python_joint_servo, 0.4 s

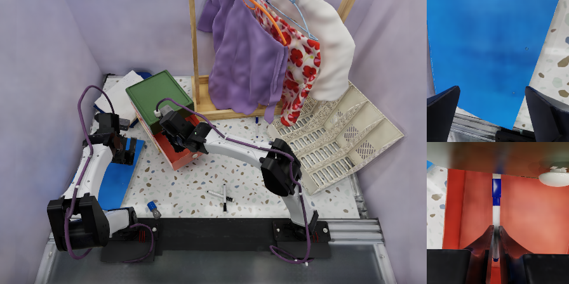R joints 60 121 103 -29 13 13, 300 155 131, 52 46 -72, 66 -75 0, 8. L joints 6 69 48 -45 -14 13, 236 380 109, 36 27 -89, 0 -96 -30, 86. Camera -167 11 968, 49 0 -87, 0 -100 0
right.servo_j([1.040, 2.117, 1.801, -0.509, 0.231, 0.235])
right.gripper.move(0.008)
left.servo_j([0.110, 1.207, 0.843, -0.787, -0.238, 0.223])
left.gripper.move(0.086)

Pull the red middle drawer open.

right.servo_j([1.027, 2.172, 1.797, -0.453, 0.213, 0.217])
right.gripper.move(0.000)
left.servo_j([0.110, 1.207, 0.843, -0.789, -0.238, 0.223])
left.gripper.move(0.087)
